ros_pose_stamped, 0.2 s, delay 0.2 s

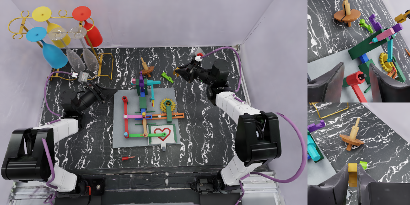R 500 -138 178, 57 81 -13, 82 -57 0, 13. L 425 175 129, 74 -66 -13, -44 -61 66, 40. Camera 73 -3 839, 37 -2 -93, -2 -100 1
right_pose: {position: {x: 0.5002, y: -0.1383, z: 0.1780}, orientation: {x: -0.667, y: -0.350, z: -0.584, w: 0.304}}
right_gripper: {position: 0.0130}
left_pose: {position: {x: 0.4246, y: 0.1750, z: 0.1292}, orientation: {x: 0.751, y: -0.002, z: 0.491, w: 0.441}}
left_gripper: {position: 0.0398}

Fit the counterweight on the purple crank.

right_pose: {position: {x: 0.4998, y: -0.0818, z: 0.1924}, orientation: {x: -0.638, y: -0.406, z: -0.548, w: 0.357}}
right_gripper: {position: 0.0000}
left_pose: {position: {x: 0.4248, y: 0.1751, z: 0.1294}, orientation: {x: 0.751, y: -0.002, z: 0.492, w: 0.440}}
left_gripper: {position: 0.0404}
